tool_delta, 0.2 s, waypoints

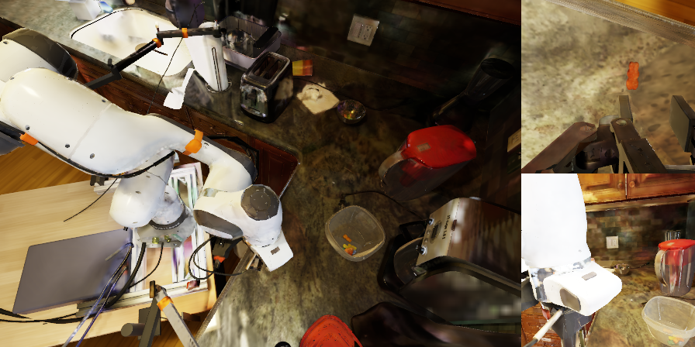R 2 761 196, 0 100 0, 23 0 97, 34. Camera 1067, 0 85 52, 100 0 0

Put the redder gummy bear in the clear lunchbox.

R499500512500500501501
